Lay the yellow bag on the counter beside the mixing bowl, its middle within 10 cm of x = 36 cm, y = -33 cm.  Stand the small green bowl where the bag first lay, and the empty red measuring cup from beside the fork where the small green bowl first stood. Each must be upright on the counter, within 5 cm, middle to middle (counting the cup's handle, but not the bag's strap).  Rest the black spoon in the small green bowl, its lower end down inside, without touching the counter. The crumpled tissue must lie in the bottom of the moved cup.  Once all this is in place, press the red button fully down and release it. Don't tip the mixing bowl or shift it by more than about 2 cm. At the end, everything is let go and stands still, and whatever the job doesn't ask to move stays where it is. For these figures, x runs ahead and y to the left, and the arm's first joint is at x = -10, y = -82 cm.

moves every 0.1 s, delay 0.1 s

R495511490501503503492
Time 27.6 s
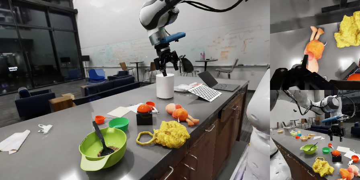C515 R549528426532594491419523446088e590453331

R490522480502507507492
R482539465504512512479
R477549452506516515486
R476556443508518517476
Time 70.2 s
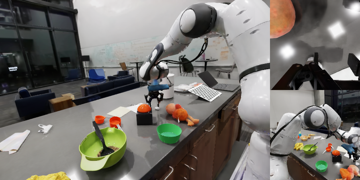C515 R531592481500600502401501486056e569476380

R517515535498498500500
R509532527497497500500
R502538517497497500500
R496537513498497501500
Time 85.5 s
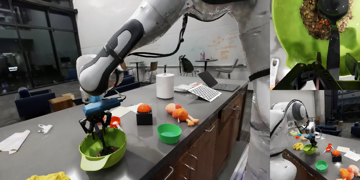C515 R454585382500600500418500443047e555464347

hold
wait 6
R501499499500500500460
R500498499500500500460
R500498499500500500460
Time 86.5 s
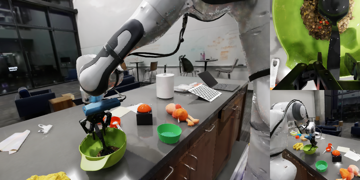C515 R454585382500600500418500443040e555464347

R500498499500500500465
R500498500500500500476
R500498500500500500479
R500482500500500500479
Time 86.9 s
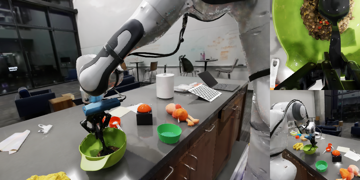C515 R454585382500600500418500443022e555464347

R500465500500500500479
R502440500
R505421499
R520415500500498501490
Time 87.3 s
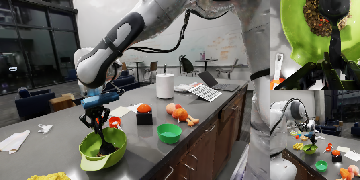C515 R454573383501600500418501443022e559461344

R534417501499496501490
R557448506499494501490
R575477511499492501490
R586509519499491501490
